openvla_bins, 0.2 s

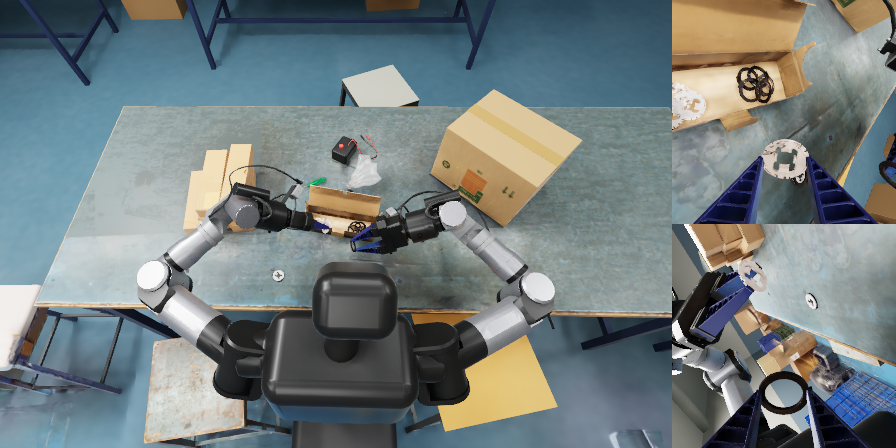R 60 60 1028, -91 23 34, 39 76 52, 37. L -40 9 1103, 79 13 60, 61 3 -80, 36. Camera 1112, -2 -49 -87

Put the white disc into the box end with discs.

133 125 132 133 146 116 64 125 117 144 126 99 136 74
